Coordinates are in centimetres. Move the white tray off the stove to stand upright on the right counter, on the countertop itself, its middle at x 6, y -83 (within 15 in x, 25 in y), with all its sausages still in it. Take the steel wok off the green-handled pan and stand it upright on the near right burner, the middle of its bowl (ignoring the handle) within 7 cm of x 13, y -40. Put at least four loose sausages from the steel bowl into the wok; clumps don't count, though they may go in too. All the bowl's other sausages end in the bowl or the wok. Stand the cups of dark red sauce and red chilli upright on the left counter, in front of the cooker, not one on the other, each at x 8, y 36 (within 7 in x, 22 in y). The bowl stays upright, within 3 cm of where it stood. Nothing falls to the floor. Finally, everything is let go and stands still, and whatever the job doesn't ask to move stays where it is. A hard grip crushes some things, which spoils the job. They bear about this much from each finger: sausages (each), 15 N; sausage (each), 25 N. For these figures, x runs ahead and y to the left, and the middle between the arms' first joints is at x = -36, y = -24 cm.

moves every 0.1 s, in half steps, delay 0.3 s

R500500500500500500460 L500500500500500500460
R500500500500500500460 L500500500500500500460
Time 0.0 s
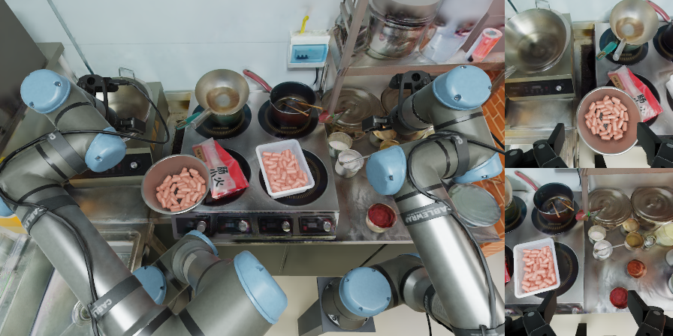C557 R589653380502588548600499498087 L412655383502588547600499499088

R500500500500500500460 L500500500500500500460
R500500500500500500464 L500500500500500500464
R500500500500500500479 L500500500500500500479
R500500500500500500488 L500500500500500500488
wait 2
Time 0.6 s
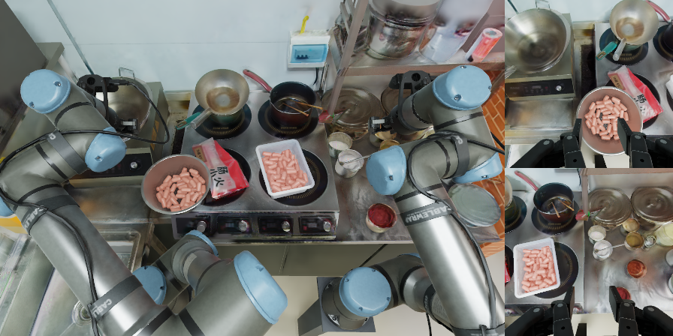C557 R589653380502588548600499498042 L412655383502588547600499499041

hold
R502502506
R507514522496506501500
R518532547493510500500
R533554573488518501500
R550576590485522504500
R568602604482528506500
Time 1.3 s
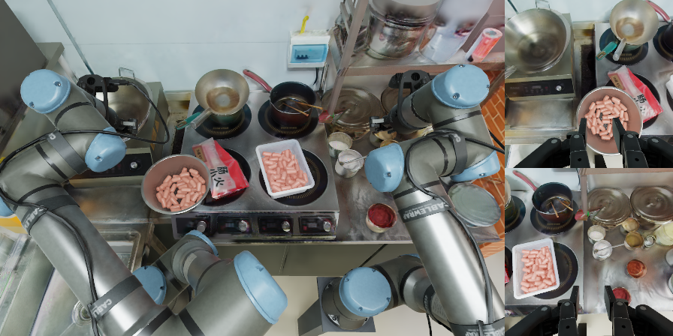C557 R590655382502588547600499497035 L412655383502588547600499499035

R592628609480530507500
R615652606480534507500
R638676594477536510500
R653698573478538511500
R666716548478538514500
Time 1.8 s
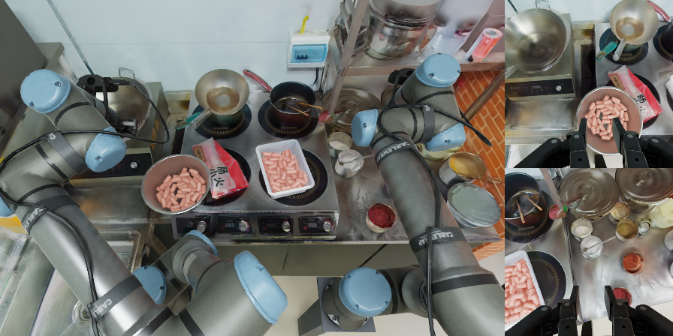C557 R604677403507594534597501477035 L412655383502588547600499499035

R670726519481538514500
R667730492482536516500
R653724467484534515500
R635710450486532515500
R614686442488528514500
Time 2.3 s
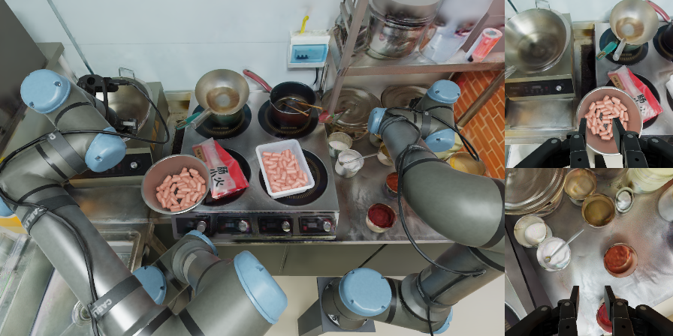C557 R640723415505599516586504449035 L412655383502588547600499499035

R588656441491524512500
R563618447493518508500
R538572467496510505500
R516532485
R505508496
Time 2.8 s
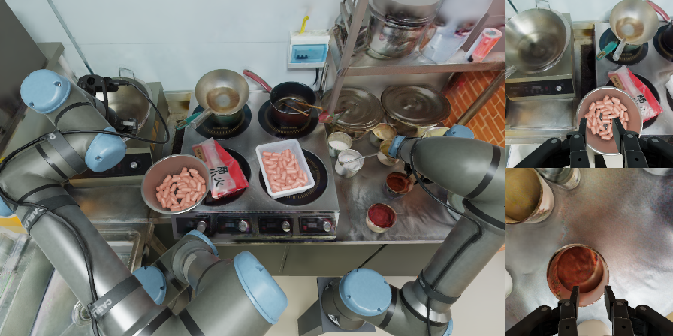C557 R666766404497600506572506431035 L412655383502588547600499499035

hold
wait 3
R500520500
R500556500
R499572498
R498550497
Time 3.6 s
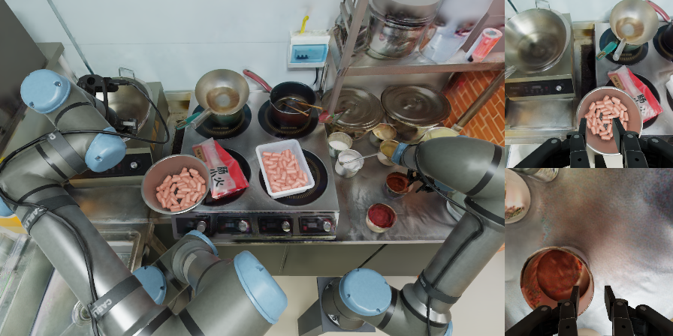C557 R670772401495600505570507429035 L412655383502588547600499499035

R498518497
hold
hold
hold
R499500498500500500465
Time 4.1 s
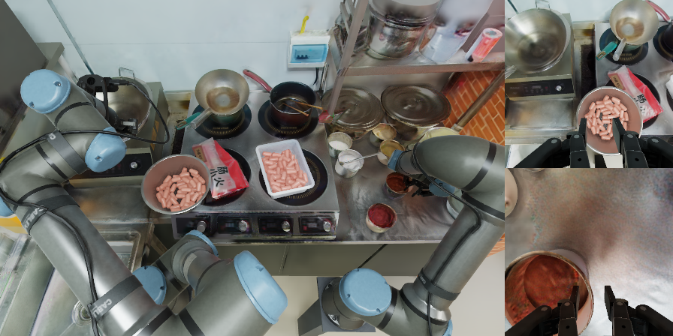C557 R670782401495600505570507429035 L412655383502588547600499499035

R500500500500500500465
R500500500500500500466
R500498500500500500481
R500500500500500500493
R500500500500500500494
R488460507500496500494
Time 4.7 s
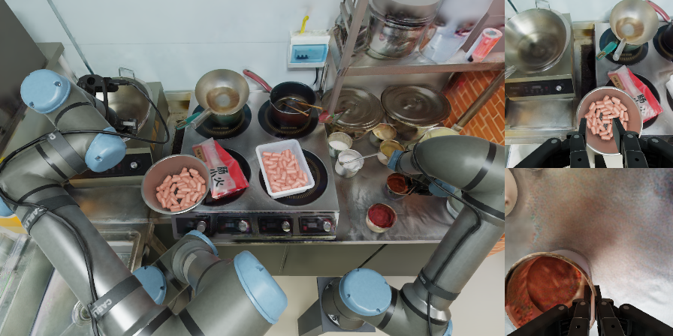C557 R670782401495600505570507429007 L412655383502588547600499499035

R460372513500488500494
R430294513500480500494
R429306506502480499494
R459396499502488499494
R487470500
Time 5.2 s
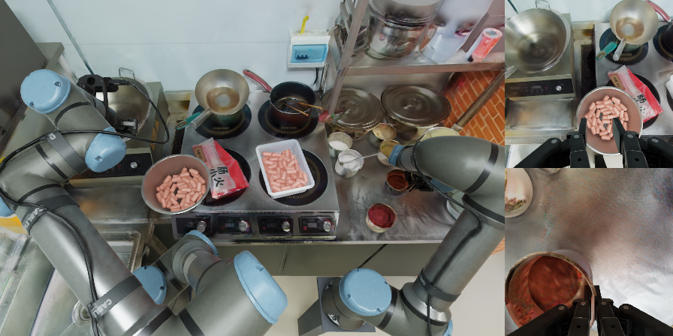C557 R665769402494600504573507432006 L412655383502588547600499499035

hold
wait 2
R479520506500494500494
R422570513500476500494
R354628510500454500494
R311658492500440500494
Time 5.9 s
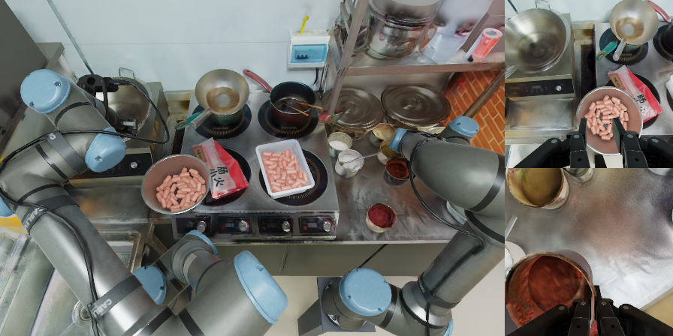C557 R658751402495600504578507437006 L412655383502588547600499499035

R320642473500442500494
R373598471498460501494
R440544483498480501494
R485512494
hold
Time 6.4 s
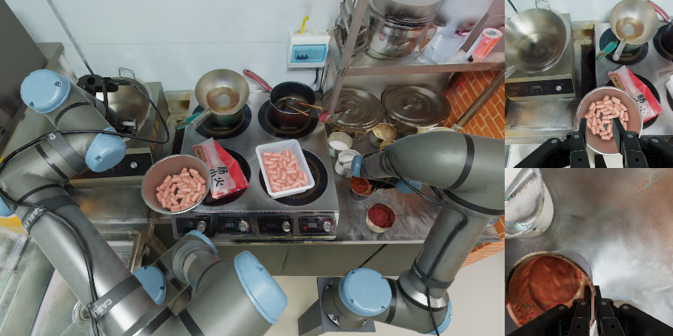C557 R626777401494600502594507468006 L412655383502588547600499499035

hold
hold
hold
R500500500500500500529
R500500500500500500529
R500500500500500500529
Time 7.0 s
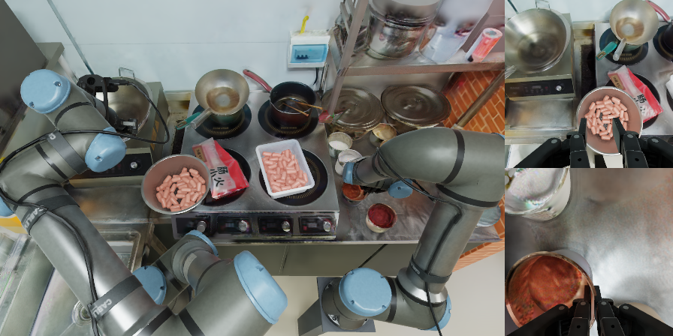C557 R622781399493600501596507473006 L412655383502588547600499499035

R500500500500500500518
R500500500500500500506
hold
hold
R510476497502502499500
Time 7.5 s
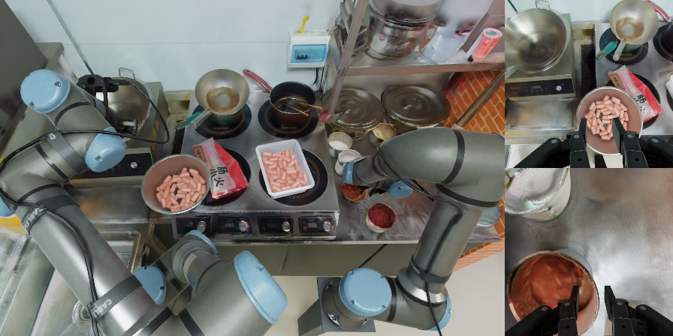C557 R622781399493600501596507473035 L412655383502588547600499499035

R533424490502506499500
R550378477499508498500
R549384475499506498500
R526436485
R509482496
hold
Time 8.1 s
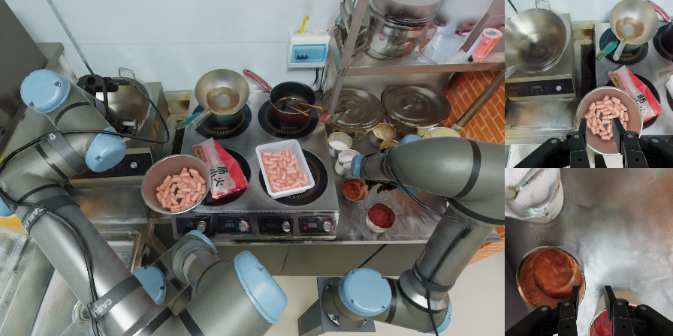C557 R627767397494600501595507470035 L412655383502588547600499499035

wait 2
R517494492500504500500
R563474467499510498500
R626444428500520497500
R678414383499528496500
R700396339499534496500
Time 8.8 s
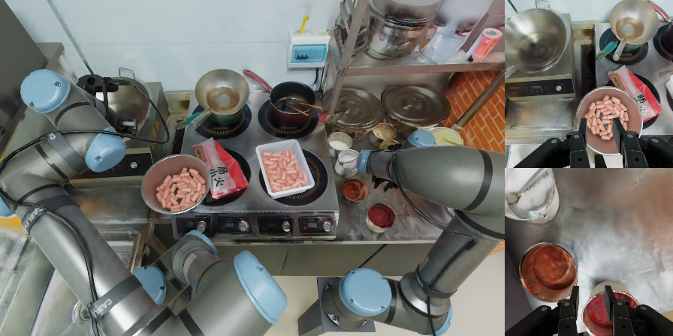C557 R631761394494600501595506468035 L412655383502588547600499499035

R696386302498536494500
R669386279498536494500
R630396284496532495500
R589414315498526497500
R550444377499518498500
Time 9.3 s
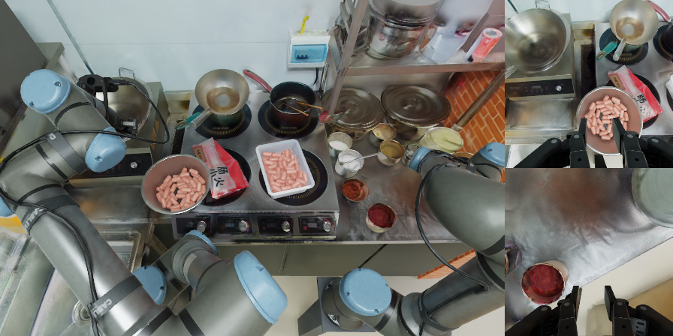C557 R670741362498600501585503447035 L412655383502588547600499499035

R519474443499508498500
R505492486
hold
hold
hold
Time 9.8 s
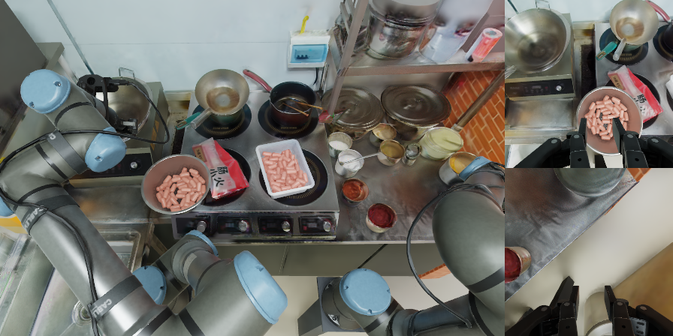C557 R685727332500600500576500435035 L412655383502588547600499499035

L502500503
L506500515498508501500
L517500532496516501500
L528502554494526502500
L543506573492532503500
L559514591489538506500
L581524607488546507500
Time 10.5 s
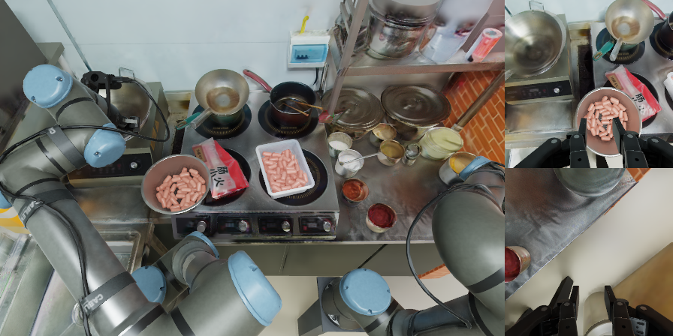C557 R685727332500600499576500435035 L414655386504589546600499493035

L608536619488550507500
L636550628489556508500
L668566629487558510500
L700582622487562512500
L734600607488564514500
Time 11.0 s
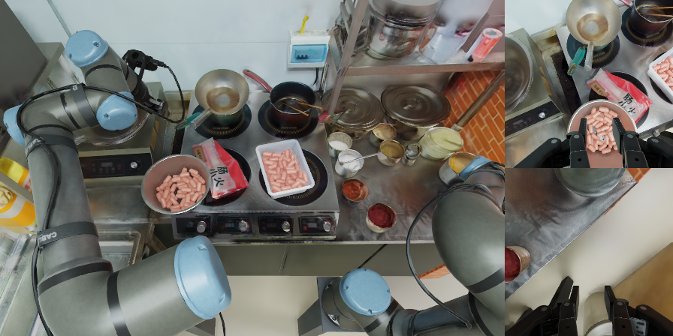C557 R685727332500600499576500435035 L432659409514593535592501461035

L762616585489566516500
L785632556492566516500
L688590526496542511500
L694596504496540511500
L716612485496544511500
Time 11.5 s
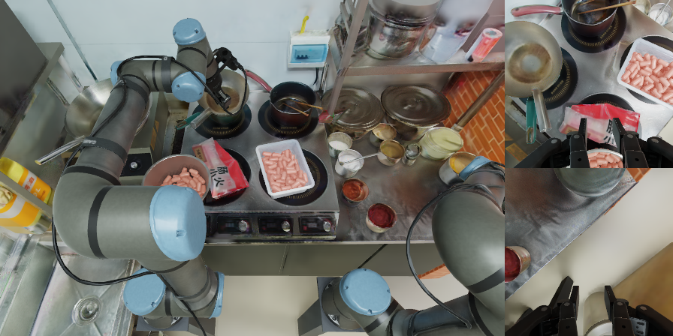C557 R685727332500600499576500435035 L481680433517597519562504422035

L698602483496540511500
L685604460497538510500
L695614440498540511500
L677604442497536510500
L655598433500532510500
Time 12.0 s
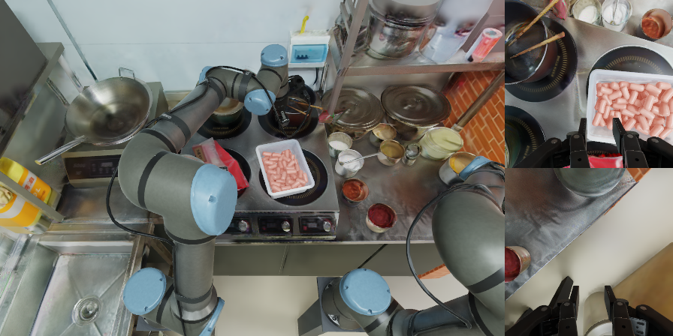C557 R685727332500600499576500435035 L527703432513599510532505406035

L651602418500532510500
L691630388500540510500
L647608399499532508500
L605582420500524507500
L561552449501516504500
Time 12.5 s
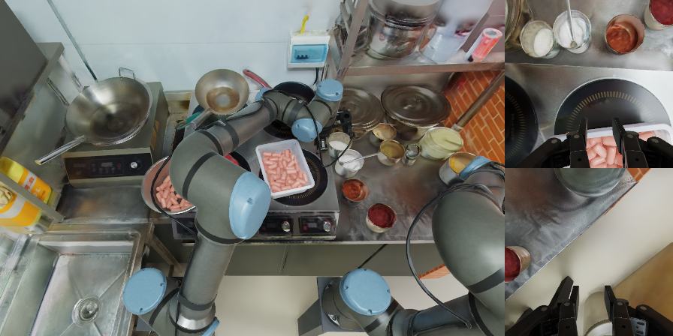C557 R685727332500600499576500435035 L567727416508599506504506400035

L528524477501506502500
L506508495
L502506499
L502504499
hold
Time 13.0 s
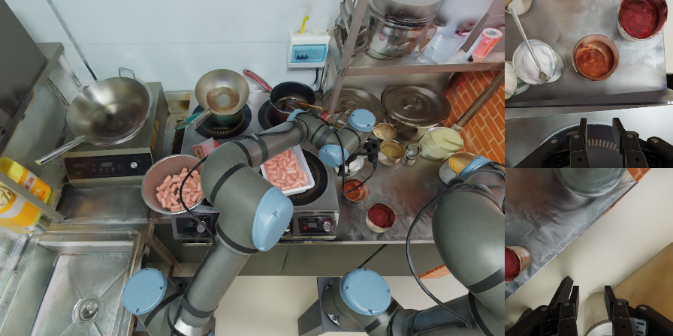C557 R685727332500600499576500435035 L585741403505600506490506401035

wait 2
L526538488501506502500
L585622456501520504500
L631702418503532508500
L619694415503530508500
L561610449501516504500
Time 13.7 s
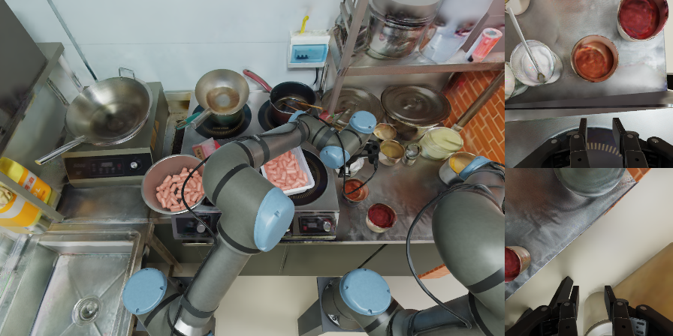C557 R685727332500600499576500435035 L588745401504600506488506401035

L518530487
hold
hold
hold
hold
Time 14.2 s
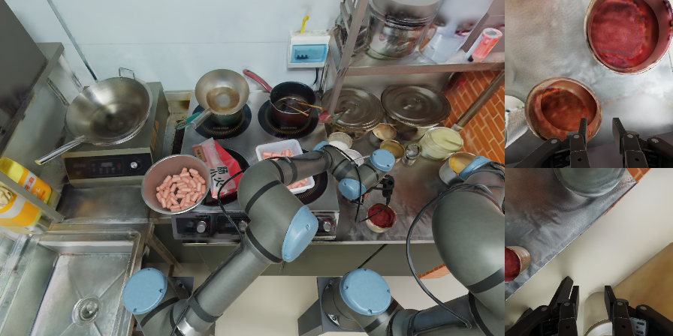C557 R685727332500600499576500435035 L605772389502600506473506404035

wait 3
L503520500
L508556501
L513572500
L510548500
L506516498
hold
hold
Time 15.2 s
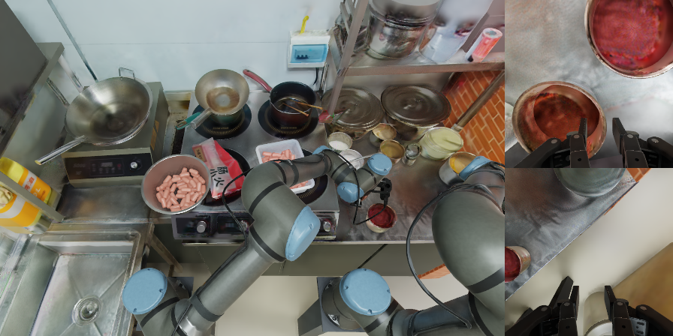C557 R685727332500600499576500435035 L606781390502600506473506404035

hold
L500500497502500499465
L502498499502500499465
L499500498500500500466
L501492502500500500481
L500496500500500500494
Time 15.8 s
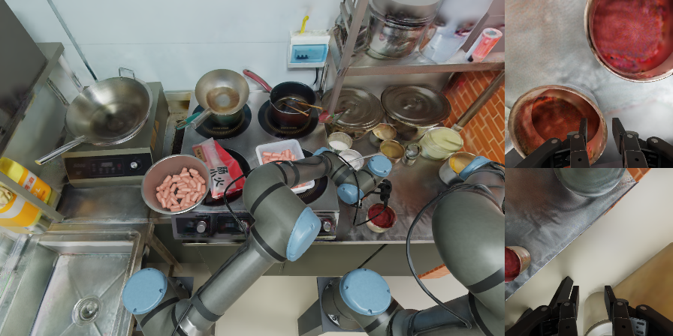C557 R685727332500600499576500435035 L607782390502600506473507404027

L500498500500500500494
L500464510500498500494
L494382532500494500494
L479280556502488499495
L461210565502484499495
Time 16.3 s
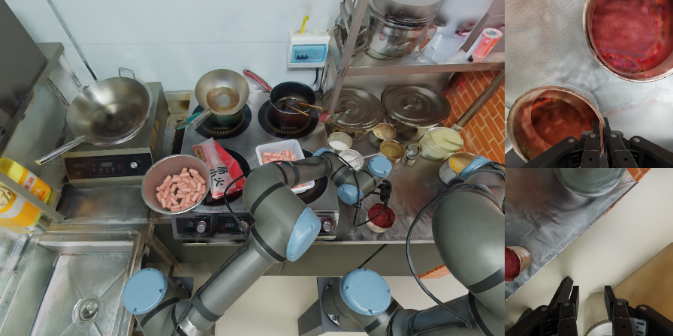C557 R685727332500600499576500435035 L607782390502600506473506404006

L467302540502488499495
L463328528502490499495
L469382516500494500495
L475396514
L494468505
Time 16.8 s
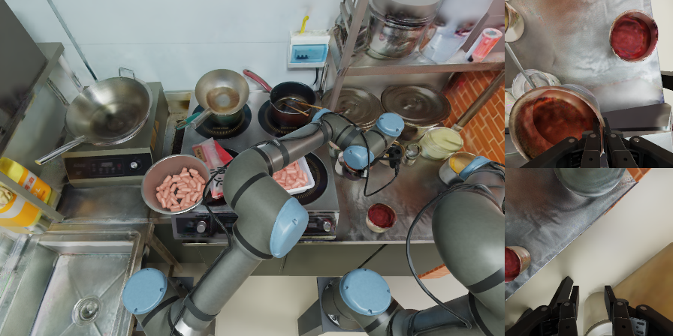C557 R685727332500600499576500435035 L601740398501600506481506402006

hold
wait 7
L485494514500496500495
L445480547500486500495
L384458592500470500495
L319438629500454500495
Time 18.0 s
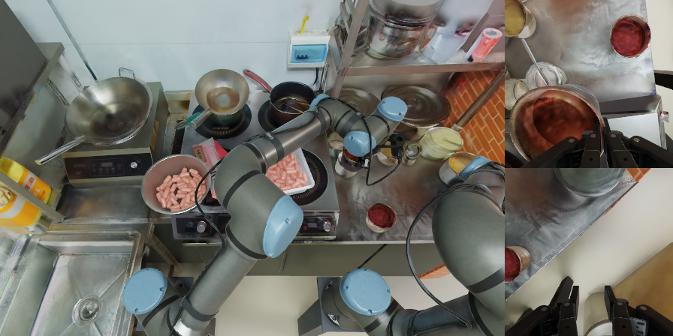C557 R685727332500600499576500435035 L598726400501600506483506402006

L261424648500440500495
L329448596500458500495
L300444591500452500495
L255438584500442500495
L275444574498448501495
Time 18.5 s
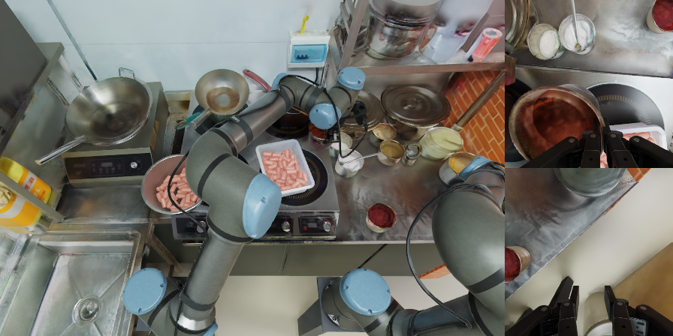C557 R685727332500600499576500435035 L564714424499600507513507401006

L269446549500446500495
L240444531500438500495
L264452526500444500495
L279454499500446500495
L272462474498442501495
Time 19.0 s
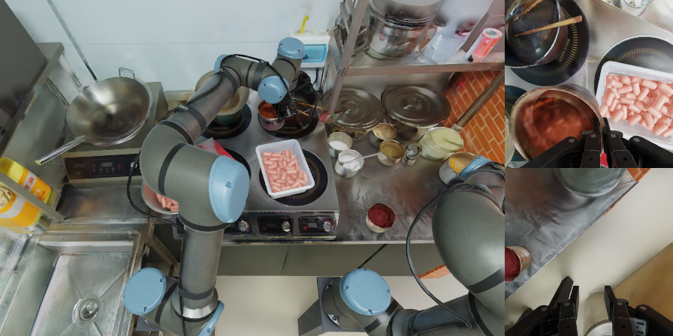C557 R685727332500600499576500435035 L516702439497600506550507414006

L294466475498448501495
L325472461500452500495
L336478448500454500495
L299474429500442500495
L357482440500458500495
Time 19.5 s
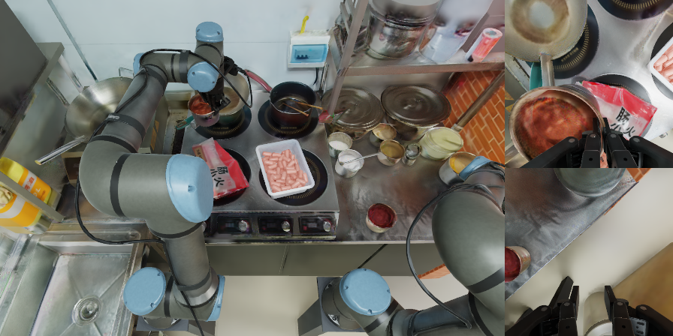C557 R685727332500600499576500435035 L465692437494600504582507443005

L416492458500472500495
L466498481500488500495
L492502493
hold
hold
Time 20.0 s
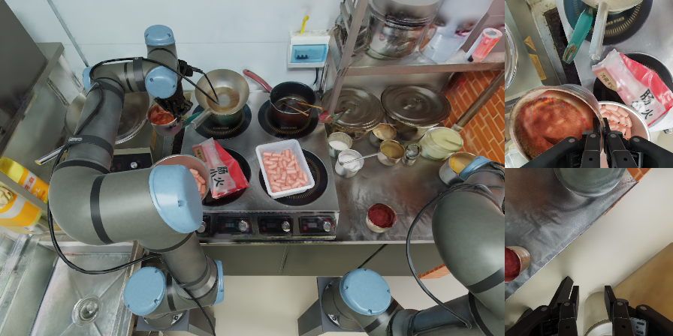C557 R685727332500600499576500435035 L434688426493600503596507472005

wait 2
L480516507500494500495
L424560522499474498495
L347620536499448498495
L272680529497426500495
L335630514498448501495
L313650488497440500495
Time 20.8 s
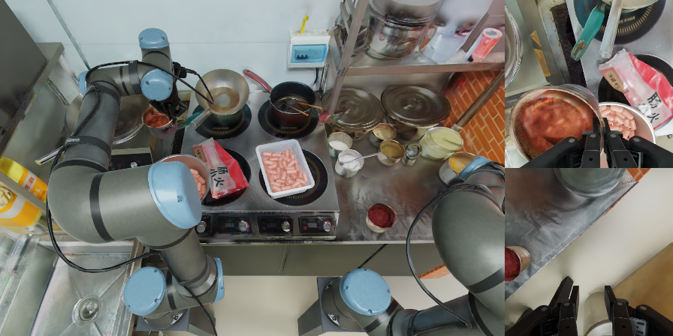C557 R685727332500600499576500435035 L425693428493600502598507482005

L291670459499430498495
L313654458499436498495
L335644434500440500495
L347640417500440500495
L363626421499448498495
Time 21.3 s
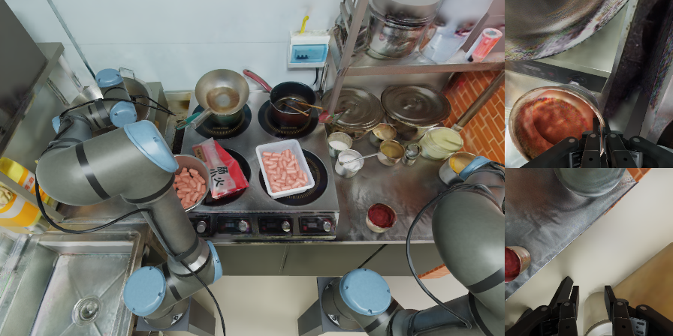C557 R685727332500600499576500435035 L379729427494600498594507534005

L408590434499462498495
L446558455499476498495
L454552459497478500495
L490518490
L502506499
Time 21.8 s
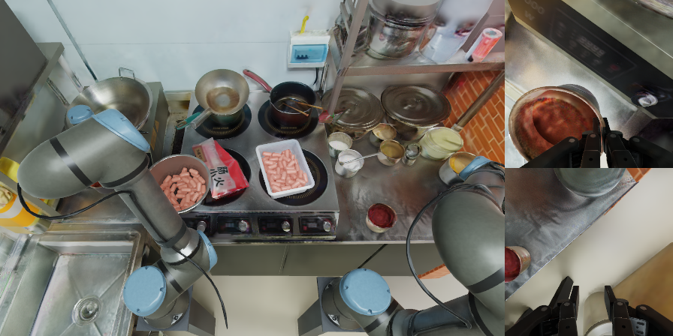C557 R685727332500600499576500435035 L351753412495600496575507565005

L503506500
L503504500
L503504500
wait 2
L487530502
L458592504
L437650503
L442644496
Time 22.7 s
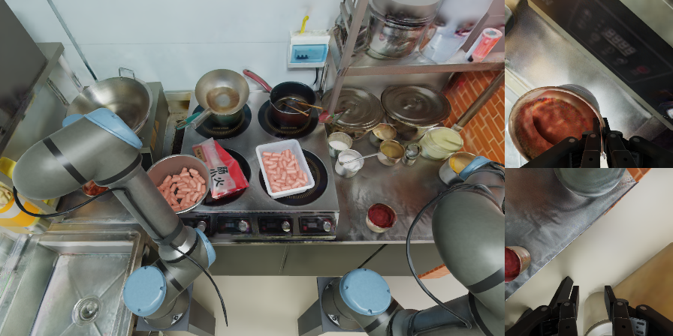C557 R685727332500600499576500435035 L348758409495600495571507570005

L471580494
L490522497
hold
hold
hold
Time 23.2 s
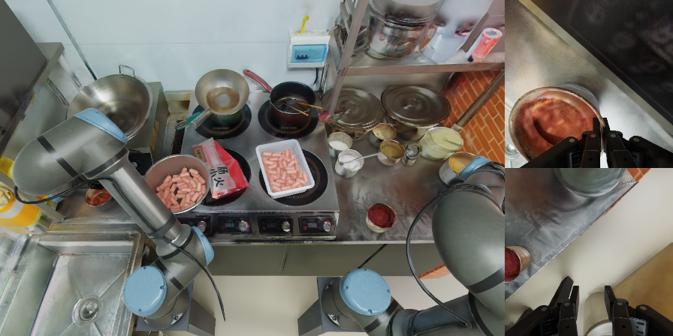C557 R685727332500600499576500435035 L339781409495600495571507570005

L499498498501500502530
L499498498501500502530
L499498498500500500530
L498496501500500500518
L498498501500500500505
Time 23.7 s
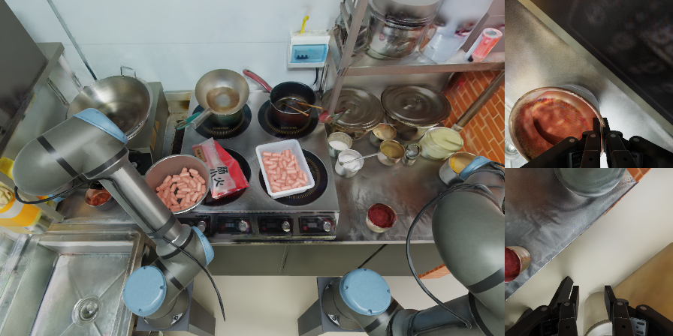C557 R685727332500600499576500435035 L339781409495600495571507570011

hold
hold
hold
L519474496502502499500
L560420487502508499500
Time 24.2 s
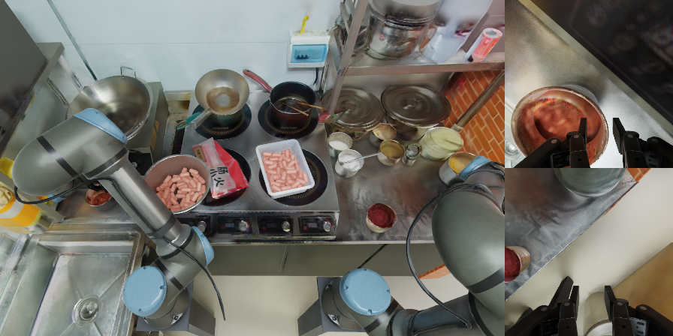C557 R685727332500600499576500435035 L338781409495600495571507570035

L601376474502514499500
L597386472500514500500
L554442482500508500500
L515484496
hold
hold
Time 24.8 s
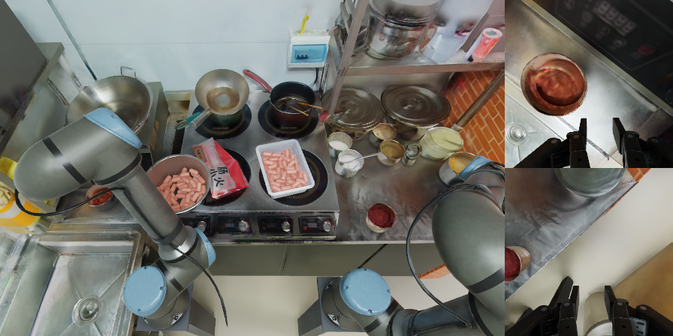C557 R685727332500600499576500435035 L353763405495600496576506565035

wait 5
L514494512500504500500
L548470547502514499500
L603434593500530497500
L662394631503544498500
L721362644503554498500
L659402591503536498500
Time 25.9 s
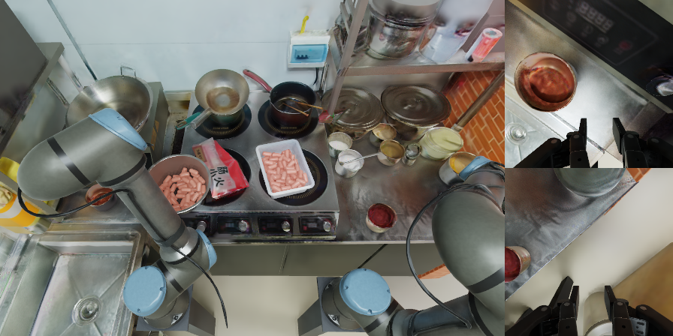C557 R685727332500600499576500435035 L359759410495600496580506560035

L686388577502540496500
L727372562502548496500
L706382557503544498500
L705384526502542499500
L714378499500542497500
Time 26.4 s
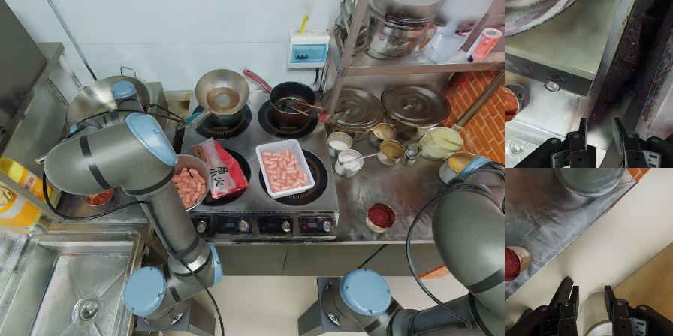C557 R685727332500600499576500435035 L399736433497600498595503530035

L692390498500538497500
L659406478502530496500
L632422473502526499500
L636420470503526498500
L558460484502512499500
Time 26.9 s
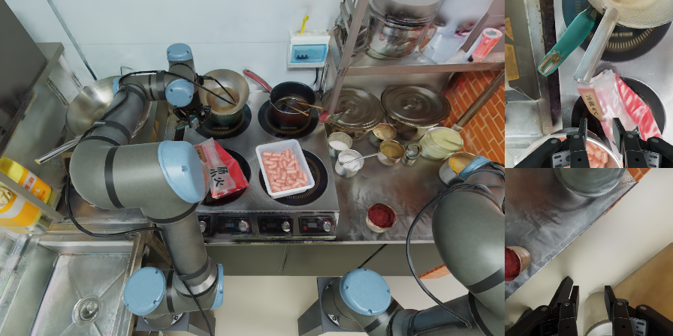C557 R685727332500600499576500435035 L446710437499600499600501498035

L514486495
L502494499
L500494500
L500494500
hold
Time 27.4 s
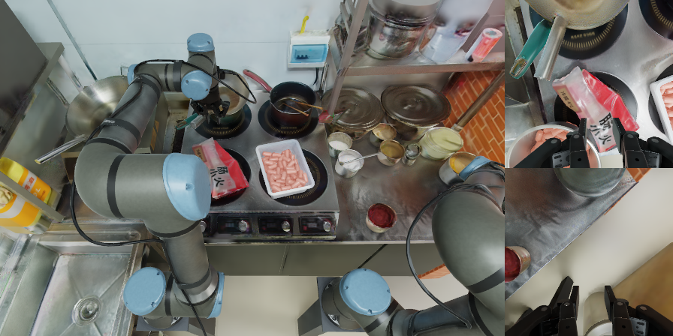C557 R685727332500600499576500435035 L464700433500600500599500486035

hold
hold
L515504506500502500500
L555514523500510500500
L621534544499520498500
